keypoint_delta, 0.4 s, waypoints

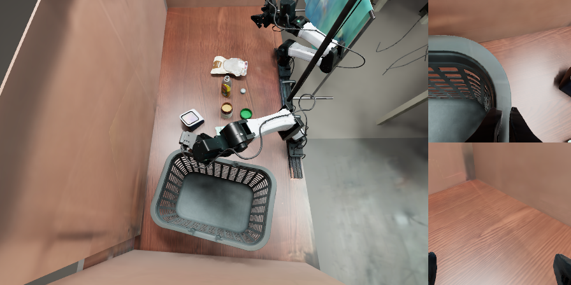R 234 838 1074, -70 26 67, 69 1 72, 88. L -95 758 251, -68 71 19, 24 -3 97, 4. Camera 1072, -1 94 35, 100 1 0

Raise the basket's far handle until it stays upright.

R500500500503500503497500496 L501500498498500496500500504
